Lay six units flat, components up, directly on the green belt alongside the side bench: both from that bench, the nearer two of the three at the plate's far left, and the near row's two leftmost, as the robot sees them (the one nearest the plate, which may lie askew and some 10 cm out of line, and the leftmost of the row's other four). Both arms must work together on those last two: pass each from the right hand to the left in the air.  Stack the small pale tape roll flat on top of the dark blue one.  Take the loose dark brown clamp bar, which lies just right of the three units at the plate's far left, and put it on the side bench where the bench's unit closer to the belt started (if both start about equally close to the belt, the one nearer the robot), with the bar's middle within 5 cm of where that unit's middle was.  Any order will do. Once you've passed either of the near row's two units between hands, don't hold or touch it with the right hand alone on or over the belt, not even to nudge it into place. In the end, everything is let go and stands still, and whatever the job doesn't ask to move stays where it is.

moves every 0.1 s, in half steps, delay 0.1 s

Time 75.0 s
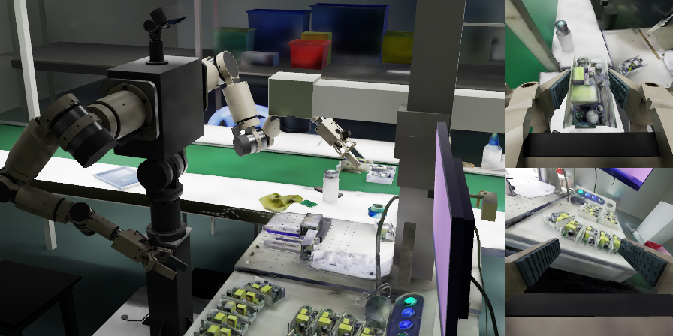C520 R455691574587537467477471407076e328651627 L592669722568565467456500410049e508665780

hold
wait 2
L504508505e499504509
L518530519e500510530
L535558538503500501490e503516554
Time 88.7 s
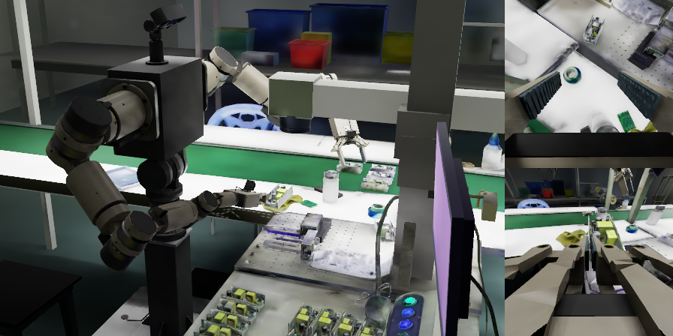C520 R509683682552530580584499446003e429656567 L581674718517582445404502474074e534635809

L269504357516586503500e489488361
L284492394514582497500e481482373
L316488429511572496500e475480392
L363486457509554495500e477480419
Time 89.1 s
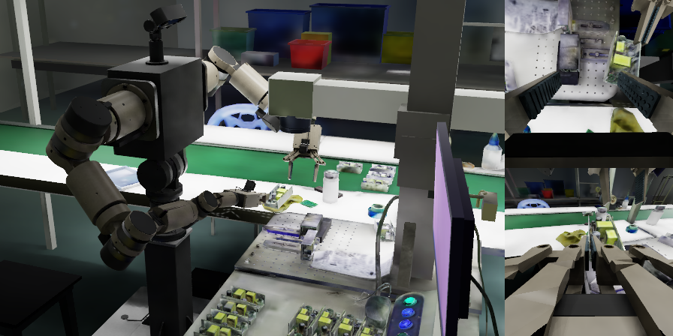C520 R509683682552530580584499446003e429656567 L533676691484588456407501536074e532633782

L420490478505532496500e485486452
L472496493502512499500e494494483
L496500500
hold
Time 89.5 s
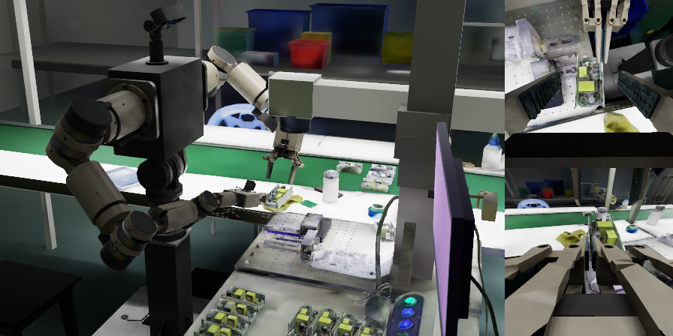C520 R509683682552530580584499446003e429655567 L519674686477590463415501553074e529631772

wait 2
R499482496
R498464494
R497462492
R495464493
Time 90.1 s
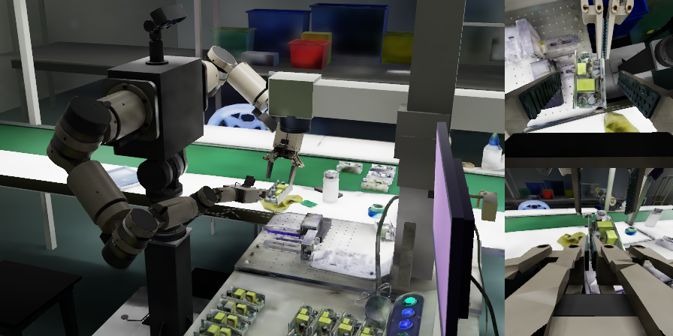C520 R509678682552530580584499446003e430653565 L519674686477590463416501554074e529631772

R496472495
R499480496
R499488498
R499492498
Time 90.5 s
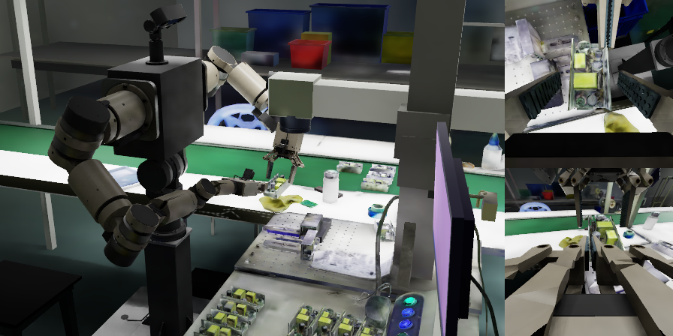C520 R508673681552530580584499446003e431649562 L519674686477590463416501554074e529631772

R499496498
hold
hold
hold
L500500500500500500460
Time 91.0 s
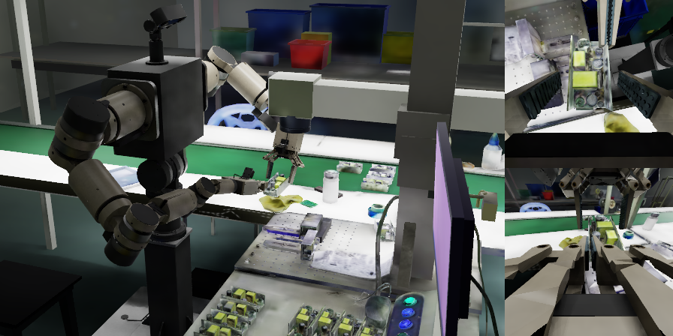C520 R508672680552530580584499446003e432649562 L519674686477590463416501554074e529631772

L500500500500500500460
L500500500500500500460
L500500500500500500460
L500500500500500500460
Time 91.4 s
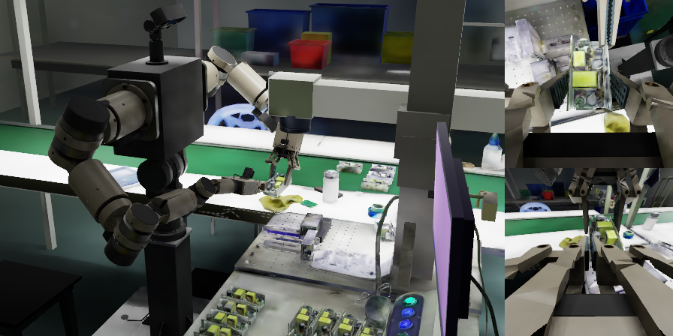C520 R508672680552530580584499446003e432649562 L519674686477590463416501554049e529631772

L500500500500500500460
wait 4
R500500500500500500534
R500500500500500500534
R500500500500500500527
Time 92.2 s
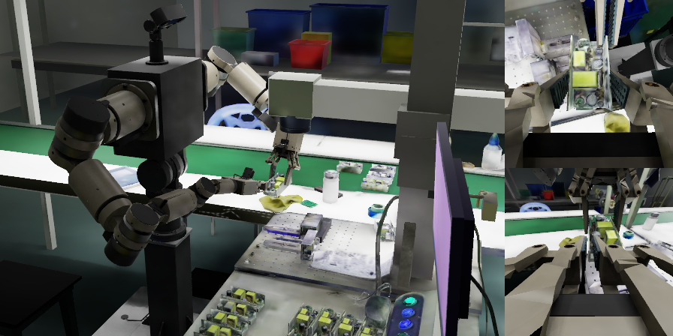C520 R508672680552530580584499446017e432649562 L519674686477590463416501554049e529631772

R500500500500500500509
hold
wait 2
R491492488
R483482476
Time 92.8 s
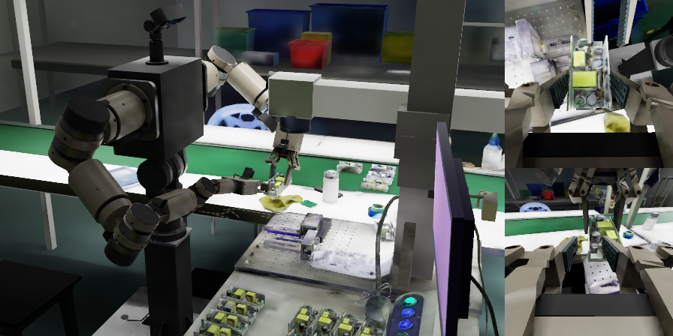C520 R507671679551530581584499446035e430647560 L519674686477590463416501554049e529631772

R475470460
R468462448
R481478466
R497496491
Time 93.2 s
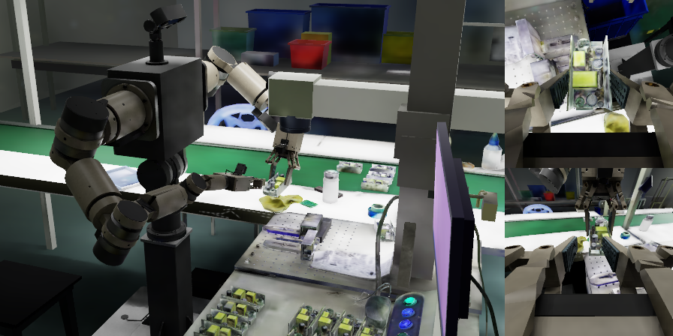C520 R502666671552530580584499446035e427643554 L519674686477590463416501554049e529630772

hold
hold
L500486500
L500472500
L500448500
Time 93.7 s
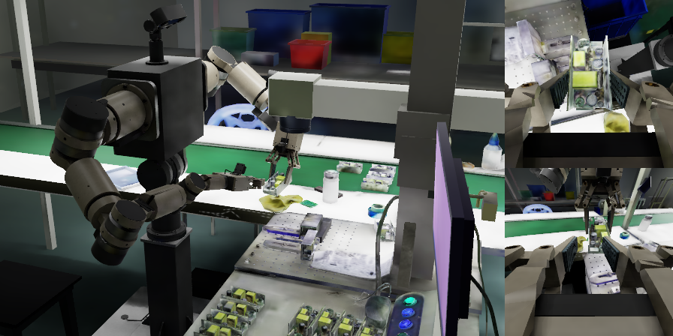C520 R502666671552530580584499446035e426642553 L519672687477590463416501554049e529629772

L500430500e495474474
L511416517497492499490e500474489
L519406534497484499490
L535418555497474497490
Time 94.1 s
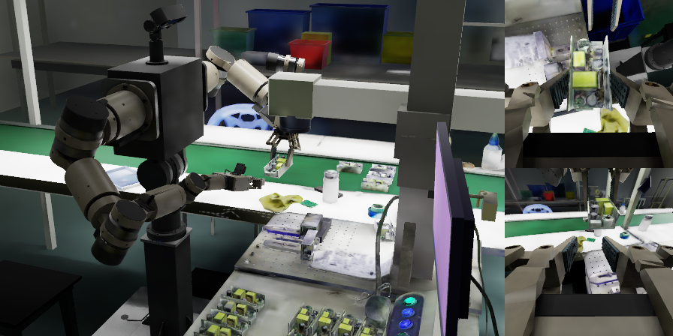C520 R502666671552530580584499446035e426642553 L520657690479590462413501550049e530624770

L544430569495468498490
L547436575493466498490e517498545
L547436575493466498490e512496538
L544436573496466500490
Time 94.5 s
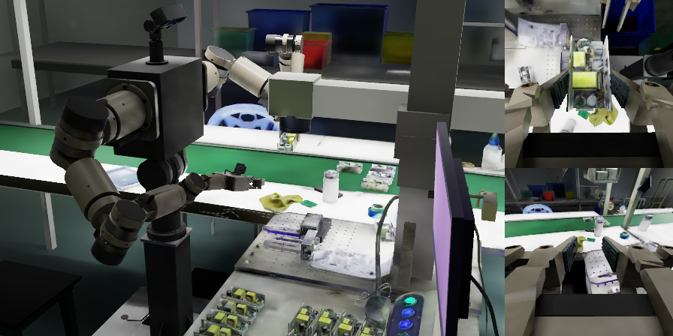C520 R502666671552530580584499446035e426642553 L529641705490589455404504528049e534619779

L545436575495464498490
L526462542497480497490
L507490508
hold
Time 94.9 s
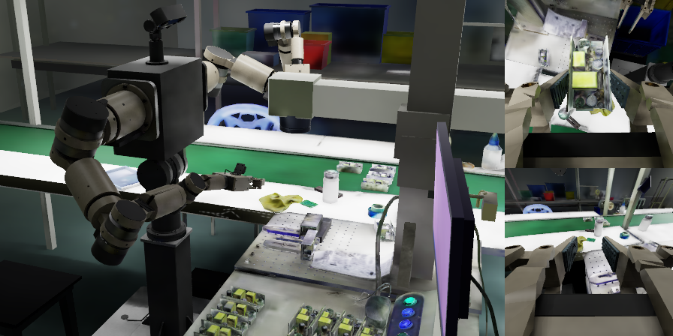C520 R502666671552530580584499446035e426642553 L536632716500588452401505509049e537616787

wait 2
L504504500499496503490e500504504
L522514501496486508490e502516518
L546530504494472513490e502530535
L569548513491456516490e502544552
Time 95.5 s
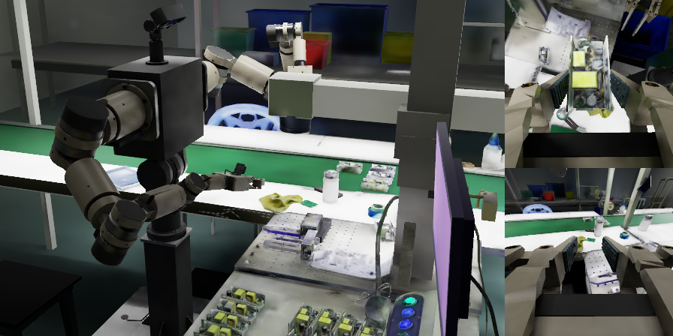C520 R502666671552530580584499446035e426642553 L540634716501587450400501501049e537618790

L591566526490444519490e498556569
L610582543490436521490e492560582
L624598565490428519490e484562595
L634612591493424515490e474560608
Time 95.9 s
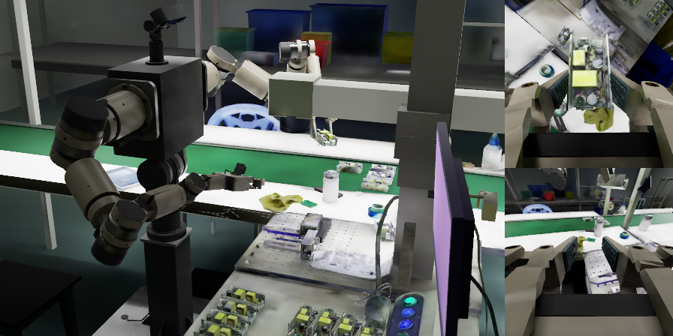C520 R502666671552530580584499446035e426642553 L561648723512583446410486458049e536629805

L634622621495422510490e466550615
L629624649497424503490e453542622
L617620672501428497490e447526622
L599608687504434492490e442508619
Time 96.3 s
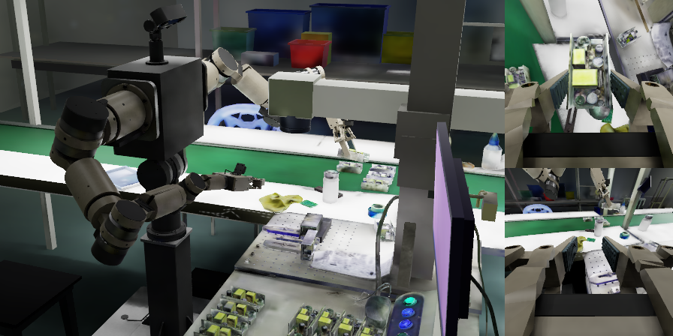C520 R502666671552530580584499446035e426642553 L590673750538581456448479417049e528639830

L576592689508446486490e440492614
L556574682510458481490e442474602
L537558663512472481490e446458592
L514546638513486484490e454444577
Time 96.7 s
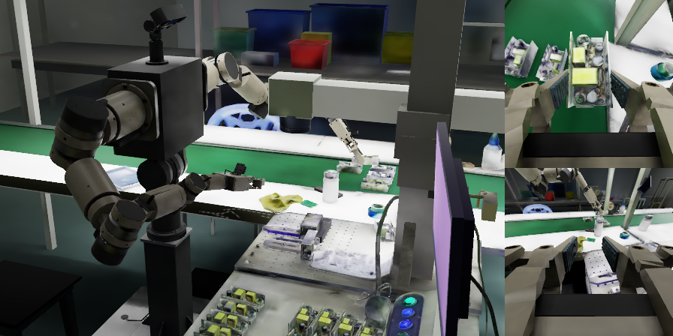C520 R502666671552530580584499446035e426642553 L606690788561576478481487403049e516636853

L497538608512496487490e465434562
L484534578510504492490e474430546
L471536553510512498490e486432531
L461536533510516503490e494434519
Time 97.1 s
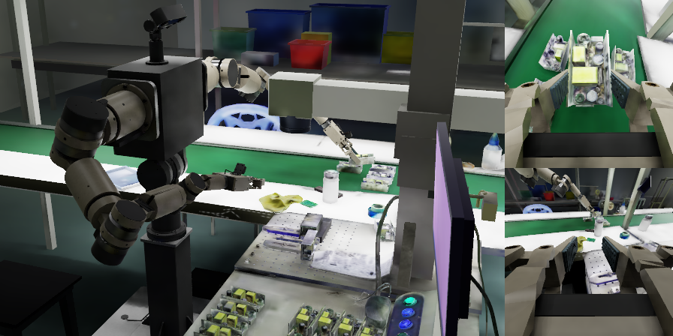C520 R502666671552530580584499446035e426642553 L605698809567572484481496402049e509623865

L454538519509518507490e501442508
L450538510508516510490e505452502
L455534506506514511490e508460497
L465526502503510509490e505472496
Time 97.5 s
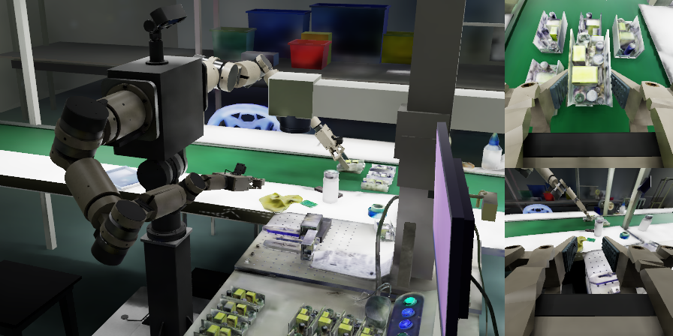C520 R502666671552530580584499446035e426642553 L596706812561577480469500405049e508611867

L480514503502506506490e503484497
L492506501e500494500
hold
hold
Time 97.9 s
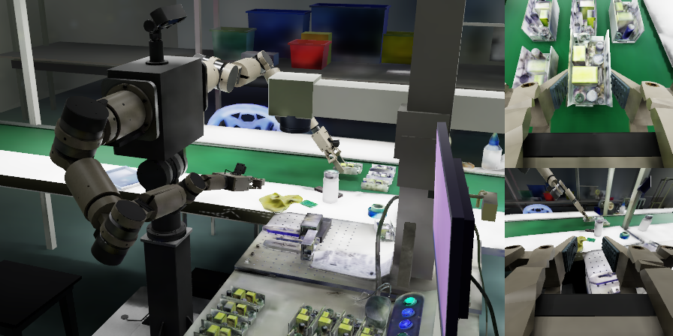C520 R502666671552530580584499446035e426642553 L592708812558579479465500406049e509608867

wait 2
R502502499e500500500
R506506500500504500500e496514506
R512510498499512498500e487534516
R516512492499518498500e476550522
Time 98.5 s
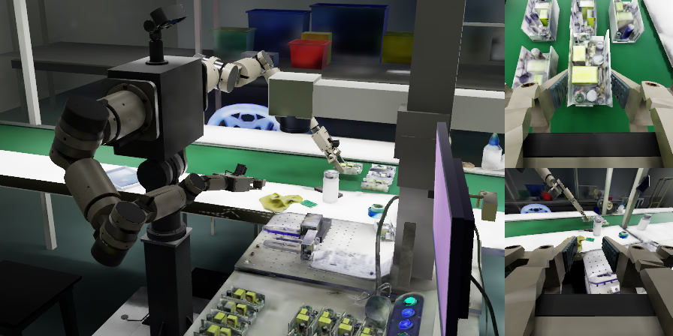C520 R504667671555530578582498443035e424647555 L592708812558579479465500406049e509608867

R523514481499526498500e466562530
R532514465502534499500e456572537
R537516444504542500500e444576544
R535520417505552502500e431576551
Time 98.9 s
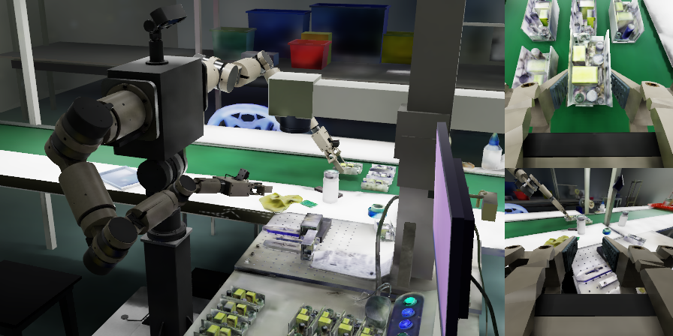C520 R510669664571529564568497426035e417658561 L592708812558579479465500406049e509608867

R530530389507560506500e421572557
R517540360508566510500e412566562
R495554336507570514500e405556565
R467566324504572518500e403544566
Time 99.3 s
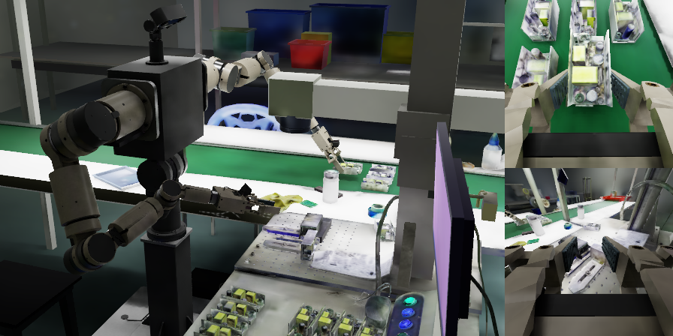C520 R515676637591531526526503404035e400673573 L592708812558579479465500406049e509608867

R440572324502570518500e404530563
R417572332501566519500e408520557
R405568352501560519500e419510551
R407554381500550517500e435504543
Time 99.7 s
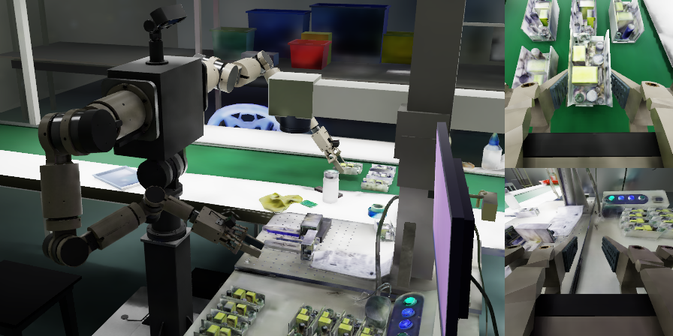C520 R501691599587544478474504404035e380679586 L592708812558579479465500406049e509608867

R421540414499536513500e450500531
R450522452498520507500e468498518
R481508483499506503500e488498507
hold
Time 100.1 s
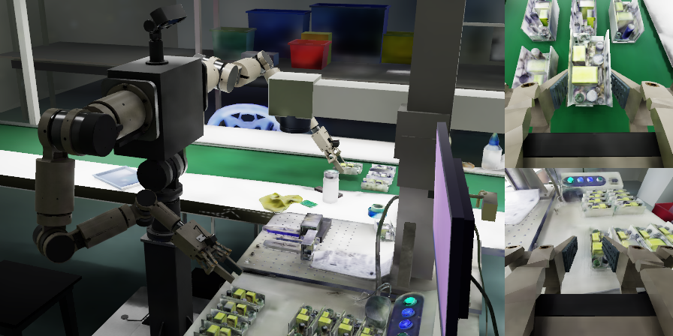C520 R487698583576550459453500412035e371679592 L592708812558579479465500406049e509608867

hold
hold
hold
R501508502500500500477
R501512502500500500477
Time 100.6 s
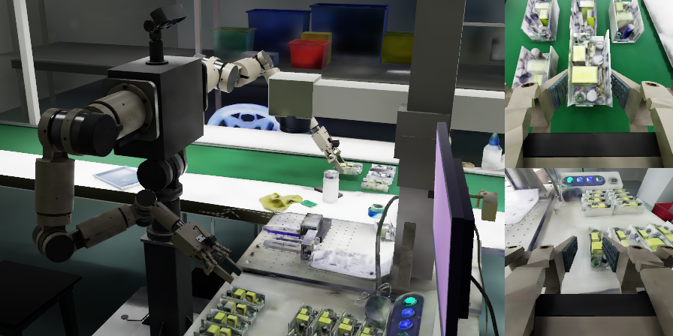C520 R487698583576550459452500412032e371679592 L592708812558579479465500406049e509608867

R500512500500500500484
R500512500
R500510500 L500502500
R500508500 L500506500
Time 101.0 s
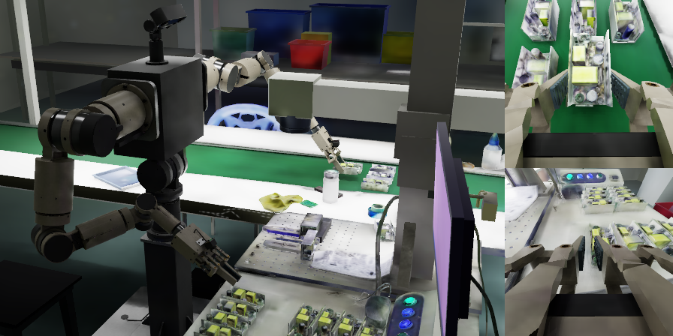C520 R487701583576550459453500412013e370679592 L592709812558579479465500406049e509608867

R500508500 L500506500
R500508500 L500506500
R500508500 L500506500
R500506500e493500511 L500506500
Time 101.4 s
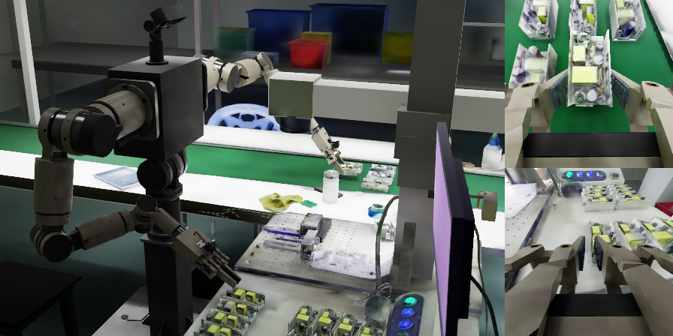C520 R487702583576550459453500412013e369679592 L592710812558579479465500406049e509610867

R500504500e493502511
R500506500 L500502500
R500504500 L500504500
R500504500 L500504500
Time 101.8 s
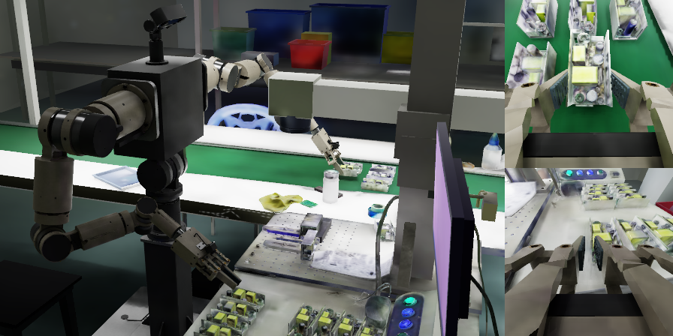C520 R487703583576550459453500412013e369679593 L592711812558579479465500406049e509611867

R500506500 L500504500
R500504500 L500504500
R500504500 L500504500
R500504500 L500504500
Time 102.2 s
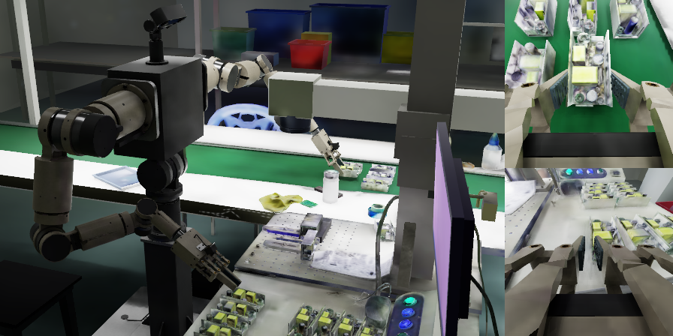C520 R487704583576550459453500412013e368679593 L592711812558579479465500406049e508612867

R500506500 L502504499
R500506500 L502504499
R500504500 L500504500499498498490
hold
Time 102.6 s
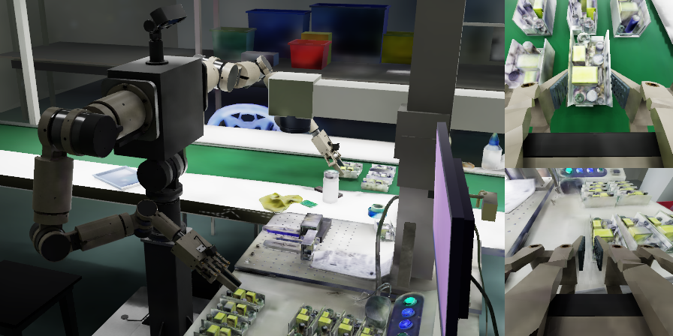C520 R487705583576550459453500412013e368679593 L592712812558579479466500406049e508613867

Le506492498
Le506490498
L503498501
hold
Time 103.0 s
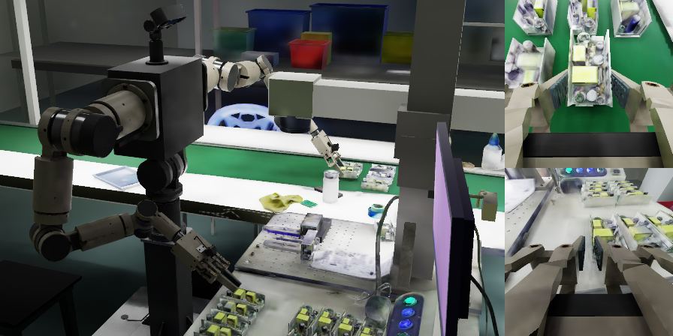C520 R487706583576550459453500412013e368679593 L592712812558578479466500406049e509613867

hold
hold
hold
hold
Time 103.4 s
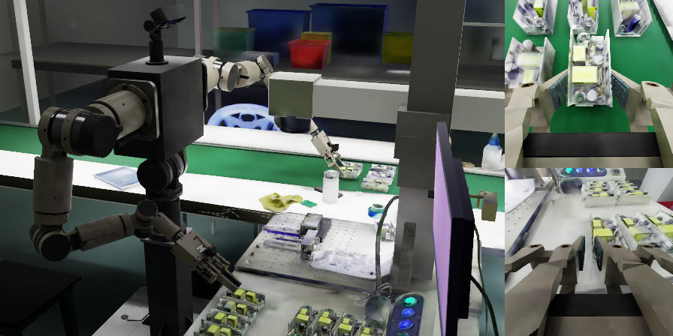C520 R487706583576550459453500412013e368679593 L592713812558579479466500406049e509613867

hold
R500502500498498501487 L500500500500500500526
R500502500498498501487 L500500500500500500526
R500500500500500500494 L500500500500500500523
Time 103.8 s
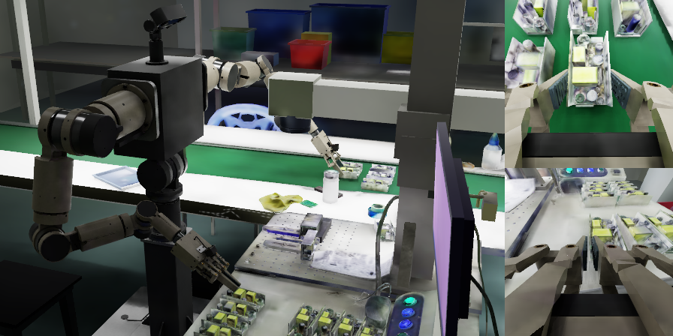C520 R487706583577549459453500412004e368679593 L592713812558578479466500406058e509613867

L500500500500500500507
hold
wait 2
R504488500 L500486500
R511474502 L499472498
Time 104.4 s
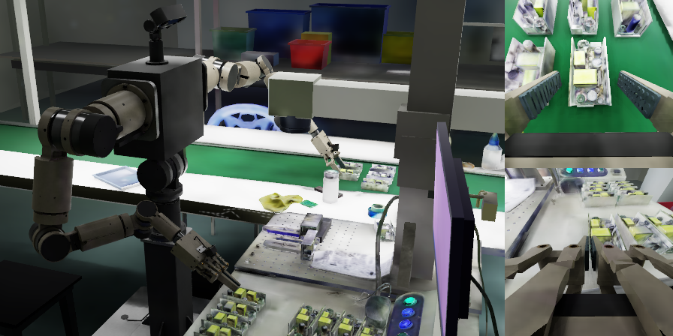C520 R488705583577550459453500412003e369679593 L592712812558578479466500406074e509611867

R521452505 L500450500
R529436509 L500432500
R519418529499492498498 L501412502502510499500
R507406549499484496498 L501396502502516499500
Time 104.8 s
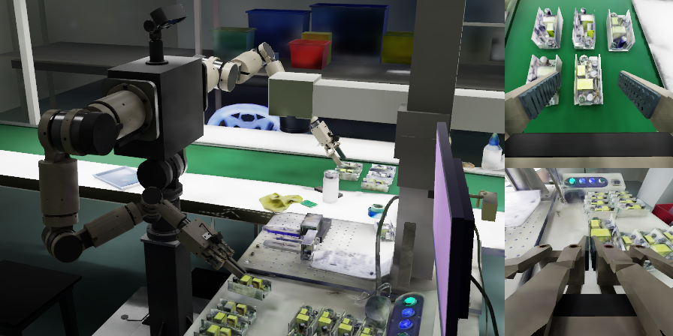C520 R491694585577550460454499411003e376681595 L591700812558579478465499406074e510597865

R502418570498474494498 L504388505501524497500
R502432587495468493498e506502521 L503388501500532496500
R499464549497482497498e499502520 L505434502501518497500
R500492511 L505484502
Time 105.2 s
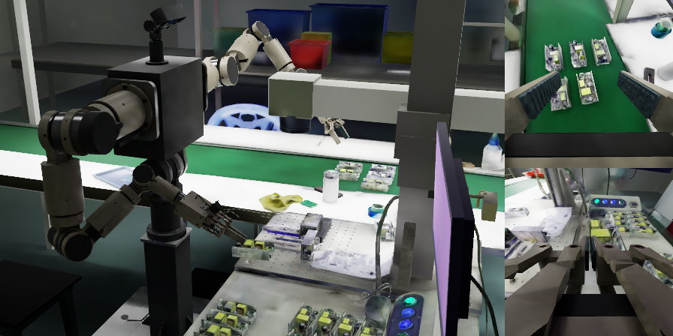C520 R492679599585546473470498404003e380682598 L591679812554578468448500414074e505577864

hold
hold
hold
R510508526499496498498e500500506
R529526591497484497498e504502522
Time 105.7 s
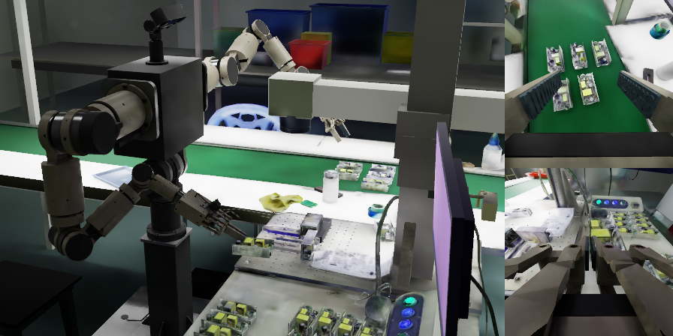C520 R492678601585546474472498404003e381682600 L592678812553578468448501415074e505576863

R540544666494470496498e510504539
R534548709493462494498e511502547
R517542703493462494498e510500545
R504528639497474497498e505500532
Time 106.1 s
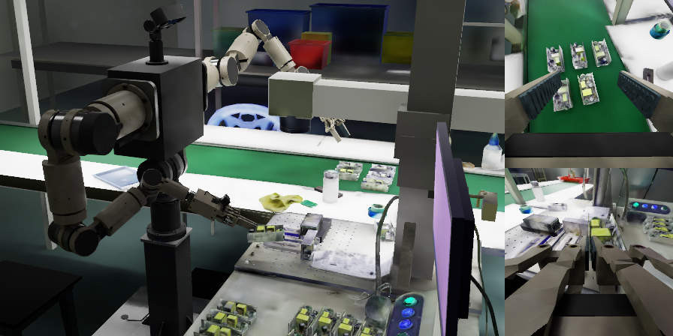C520 R500687637591541492494495400003e382682607 L592678812553578468448501415074e505576863

R499512556499490498498e502500512
R500502511
hold
hold
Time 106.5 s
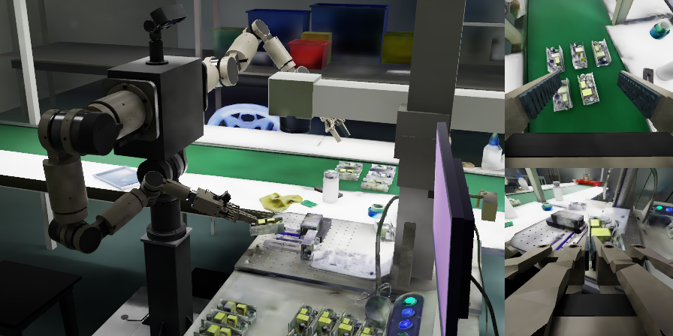C520 R500689649592540499502494400003e383682611 L592678812553578468448501415074e505576863

hold
R495508557499488498498e502500510
R482526666496466495498e506498534
R471530683495462493498e506498538
R482514590499482496498e501498519
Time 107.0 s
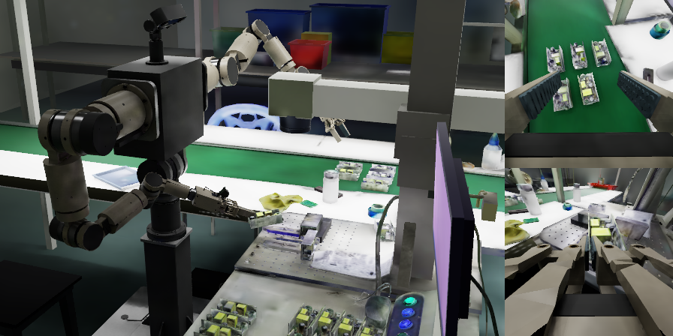C520 R496693675592537516520491402003e384682614 L592678812553578468448501415074e505576863

R495504517
hold
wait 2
R508500510500496500498e511500496
R528498535503488497498e543502490
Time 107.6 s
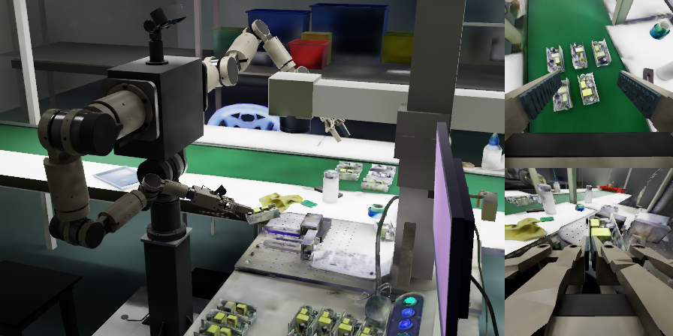C520 R496694677591537518522492403003e386682616 L592678812553578468448501415074e505576863

R552492562504480492498e581500483
R569490573502476493498e610492481
R579488571500474494498e624480478
R584486561500476494498e624468478
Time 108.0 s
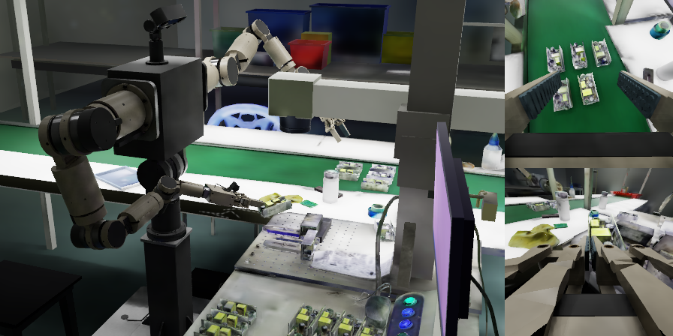C520 R510693693588533535539493408002e405680612 L592678812553578468448501415074e505576863

R580486543499480496498e612462480
R565486525497486497498e586462485
R541488513497494497498e552474491
R517494505e520490497
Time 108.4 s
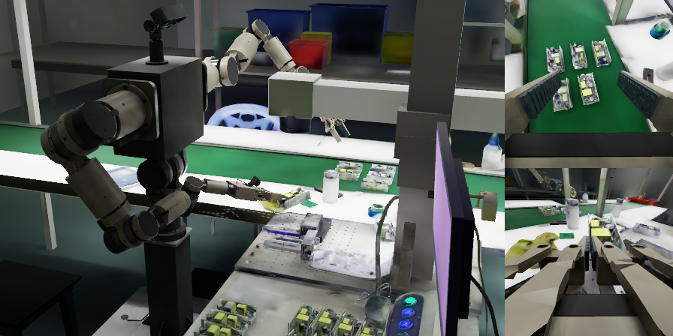C520 R523690699584531543548491413003e423674609 L592678812553578468448501415074e505576863

hold
hold
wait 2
L502498506502502499500e498498501
L508494523508506497500e500490494
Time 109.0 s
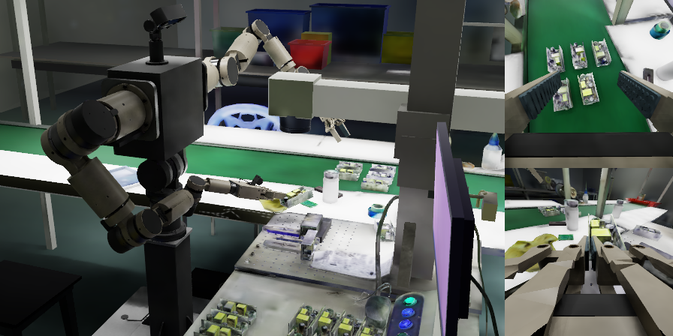C520 R524690699584531543548490413003e425673609 L592678812553578468448501415074e505575863

L519488540516510496500e503478484
L528480552525514497500e509466471
L536470553531520497500e515460458
L543460542535526496500e522458445
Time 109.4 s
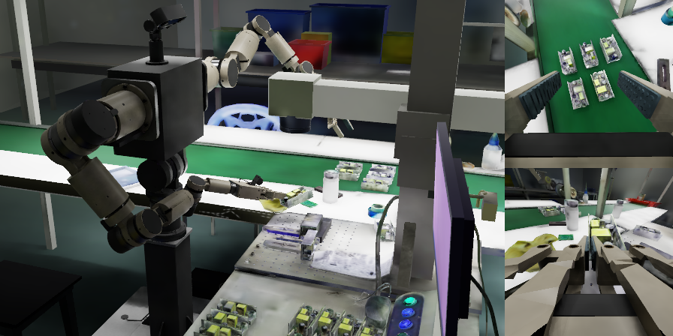C520 R524690699584531543548490413003e425673609 L597674821553581474440514421074e506570858

L547452517537536497500e532458431
L548448480538546499500e541464415
L545454432537554501500e550476399
L535470381534562505500e556490386
